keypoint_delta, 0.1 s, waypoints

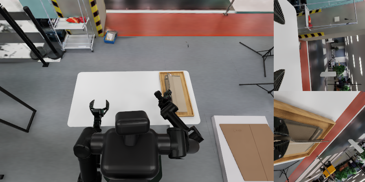R 308 1199 683, 34 39 86, 72 -70 3, 9. L -300 1118 563, -5 11 99, 100 9 4, 93. Camera 1280, 1 87 49, 100 -1 0

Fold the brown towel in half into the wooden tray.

R497507499507493501493506501
